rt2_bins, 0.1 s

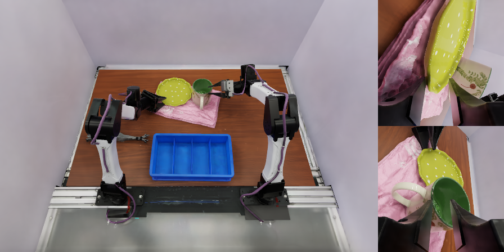R 469 -92 143, 3 98 -18, 76 9 64, 26. L 486 153 37, 71 -50 -49, 40 -28 87, 34. Camera -202 13 947, 51 0 -86, 0 -100 0

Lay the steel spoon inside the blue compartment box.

0 128 130 128 128 127 128 178 129 127 128 128 129 128 154
